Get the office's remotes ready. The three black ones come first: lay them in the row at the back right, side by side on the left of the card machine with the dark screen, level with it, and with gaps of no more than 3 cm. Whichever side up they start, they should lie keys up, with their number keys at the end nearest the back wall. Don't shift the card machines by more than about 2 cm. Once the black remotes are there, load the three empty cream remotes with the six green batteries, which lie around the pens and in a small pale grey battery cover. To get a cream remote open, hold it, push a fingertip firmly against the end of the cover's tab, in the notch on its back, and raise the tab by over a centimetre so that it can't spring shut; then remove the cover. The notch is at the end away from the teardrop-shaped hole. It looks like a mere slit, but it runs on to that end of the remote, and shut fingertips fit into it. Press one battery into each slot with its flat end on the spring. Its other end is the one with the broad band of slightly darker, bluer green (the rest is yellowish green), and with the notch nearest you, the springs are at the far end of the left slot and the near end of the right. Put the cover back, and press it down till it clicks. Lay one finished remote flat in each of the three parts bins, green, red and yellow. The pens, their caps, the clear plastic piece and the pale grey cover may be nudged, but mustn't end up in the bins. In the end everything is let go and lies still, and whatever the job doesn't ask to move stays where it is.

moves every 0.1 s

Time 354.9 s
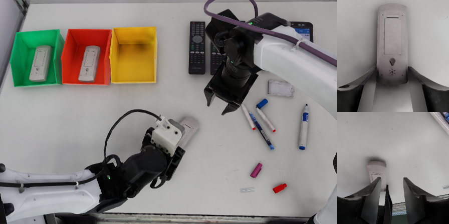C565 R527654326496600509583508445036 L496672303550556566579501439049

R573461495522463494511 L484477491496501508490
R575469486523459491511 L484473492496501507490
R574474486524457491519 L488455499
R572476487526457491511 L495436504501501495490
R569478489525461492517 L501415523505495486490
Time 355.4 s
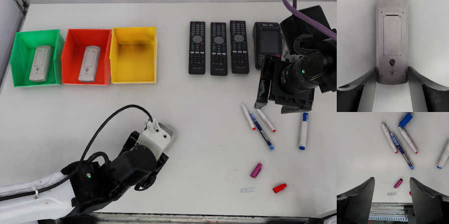C565 R558641319494594533599510488059 L479669297534573559578513439049

R564480490525465493510 L509397542510490477490
R551483494521471494512 L513402566513482475490
R540488496518475494506 L510414579513477477490
R527492499514479496506 L506430586512474481490
R519495500511483497500 L504439589512473483490
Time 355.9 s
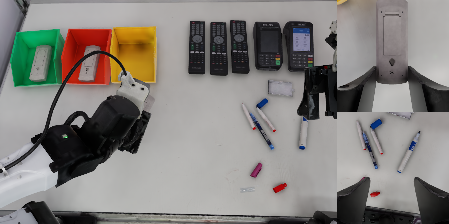C565 R578635315490587549599503514073 L470654315517575564592512462049

R513496500509487498500 L507439590515474482490
R509496501508491499500 L508435593518474482490
R504498501506493500500 L511434586521477482490
R500498501505495500500 L512435580522480483490
R498499502504496500500 L514439567522485483490
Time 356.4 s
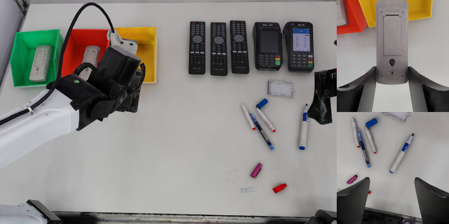C565 R582634314488585552598501521074 L465651335498577564598514487049

R497499502504497501500 L515441560522488484490
R497499502504497501500 L517442555523490484490
R497499502504498501500 L518442552524491484490
R498499501504498501500 L520443548524493484490
R499499501503499500500 L520443545524494484490
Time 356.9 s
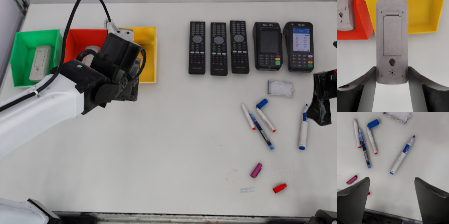C565 R582634314487583553597501523074 L464651340493578563599514493049

R500499502 L521443543524495484490
L521443542524495484490
L522443543524496484490
L522443543524496485490
L521446541524496485490
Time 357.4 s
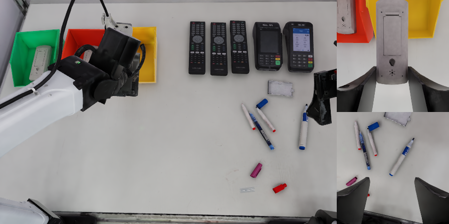C565 R582633315487582555597500523074 L465647342494575566599511496049

L518454535521497487490
L515465528518498489490
L512472521514499491490
L511477517512500493490
L509481514510501494490
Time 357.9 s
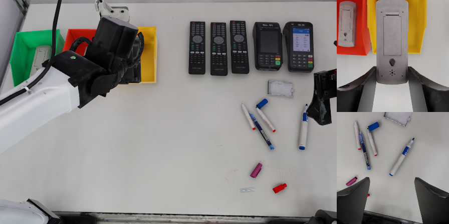C565 R582633315487582555597500523074 L468639348498567574600504499049

L507487511507501496490
L505493507504501497490
L503498504
L502500502
L501502500
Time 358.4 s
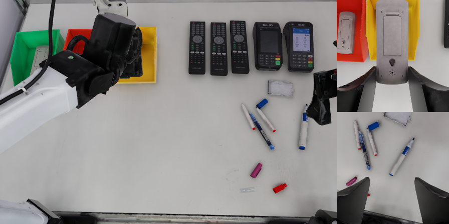C565 R582634315487583555597500523074 L469636350500563577600500500049

L501502499
L501503499
L501503499
L501503499
L501503499
L501502499
L501502499
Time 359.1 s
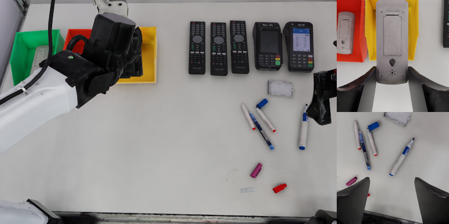C565 R582634315487583555597500523074 L469636350501563577600499499049

L500502499
L500503499
L499503499
L499503499
L502510507499501500490
L505516515500502498490
L504528523498502497490
L503536529497502497490
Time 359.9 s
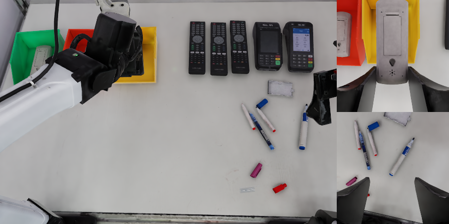C565 R582634315487583555597500523074 L469642354502565576600499499049

L501539530496501497490
L501539529497501497490
L503531525498501497490
L504525520499501498490
L505520516499501499490
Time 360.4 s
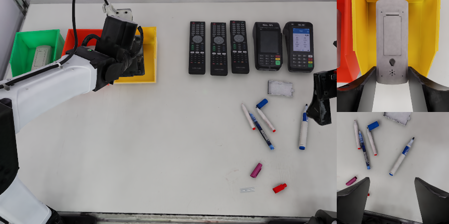C565 R582634315487583554597500523074 L468656361501572570600499500049

L505519513
L504521511499500499490
L502523508498500500490
L502523507497500500490
L502521506497500500490
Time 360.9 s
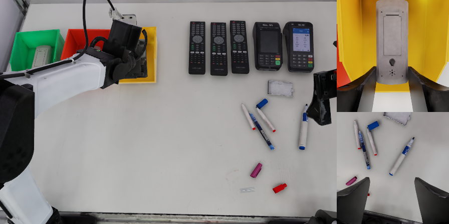C565 R582634315487583554597500523074 L469665364501575567600500499049

L502516506
L502512505499500500490
L501508504
L501504504
L501503503501500500516
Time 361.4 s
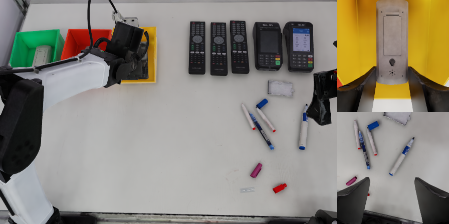C565 R582634315487583554597500523074 L469669365500576565600500499049

L501502503501500500516
L501503503501500500515
L500504501
L499506499
L499506498
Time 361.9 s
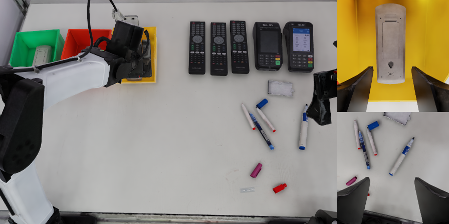C565 R582634315487583554597500523074 L470668366501575566600499499063

L499505498
L499504498
L499502498
L499502498
L499501498
L499501498
L499501498
L499501498
L499501498
L499501498
L499501498
L499501498
L499501498
L499501499
L498488498502500499500
L498476498503500499500
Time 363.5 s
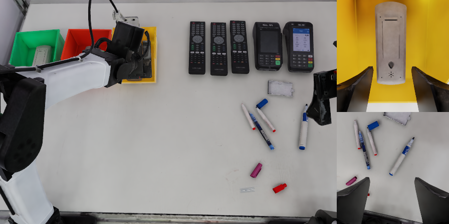C565 R582634315487583554597500523074 L469669366501575566600500499063

L497467496505500499500
L498457496506499498500
L496452488505499498500
L493454479501498499500
L494458461496498500500
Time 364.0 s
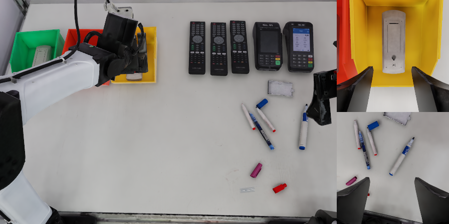C565 R582634315487583554597500523074 L467656363501572569600499500063

L496462446492498501500
L502464439491499501500
L505466438491500501500
L504473447491499501500
L501479455492499501500
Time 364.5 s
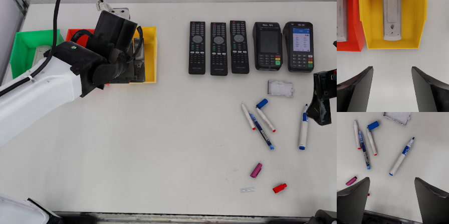C565 R582634315487583554597500523074 L468643345501577564600500498063

L500484466494498500500
L501483475496498499500
L503481483
L504481488
L505481493502499497500
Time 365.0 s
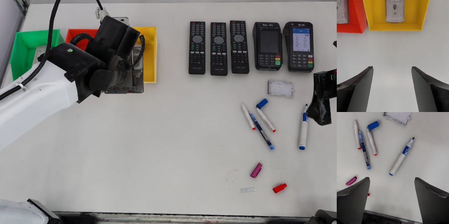C565 R582634315487583554597500523074 L468642337499581558600503499063

L504482496503499497500
L504482498503499497500
L504484499503499497500
L504485499503499497500
L504485500503499497500
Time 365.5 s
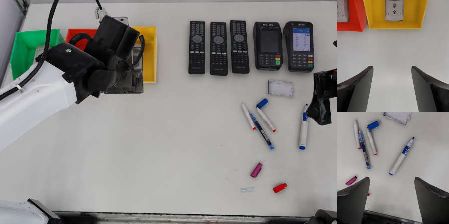C565 R582634315487583554597500523074 L468641337499581559600502499063

L504486500503499498500
L503488501502499498500
L501495500
L500501499
L499503499
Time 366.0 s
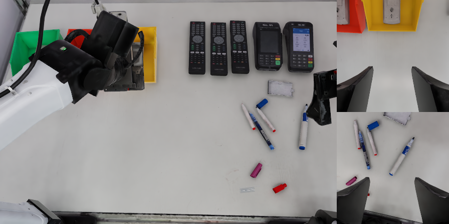C565 R582634315487583554597500523074 L469637337501579561600499500063

L499503499
L499502500
L500502500
L500502500
L500502500
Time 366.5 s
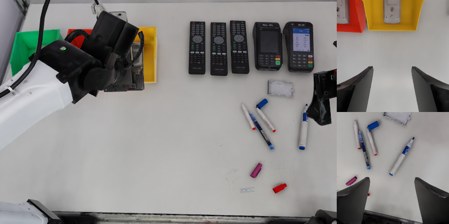C565 R582634315487583554597500523074 L469637337500580561600500500063

L500502500
hold
hold
L500502500
hold
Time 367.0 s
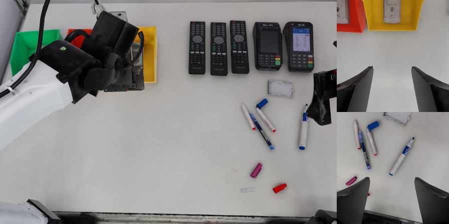C565 R582634315487583554597500523074 L469637337500580561600500500063

L500502500
hold
hold
hold
